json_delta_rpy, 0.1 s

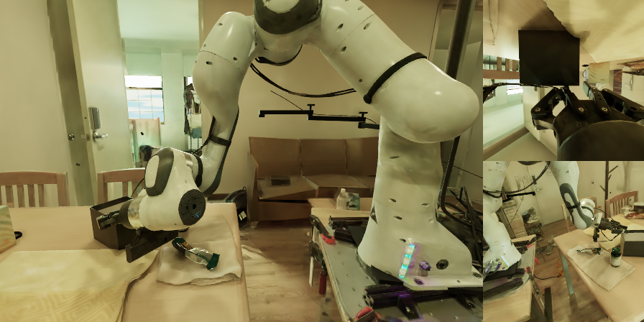R 728 -25 114, 87 -38 -32, 40 92 1, 41. Camera 270 507 415, 15 -96 -22, -99 -16 1

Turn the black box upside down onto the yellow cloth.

{}
